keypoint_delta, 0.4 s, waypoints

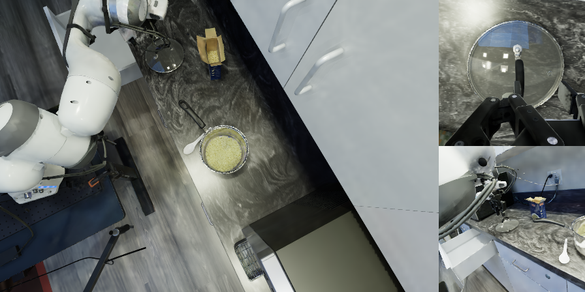R -253 801 602, 0 100 6, -52 -5 85, 50. Camera 897, 0 98 21, 100 0 0

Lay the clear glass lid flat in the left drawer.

R516492499501497485502505486
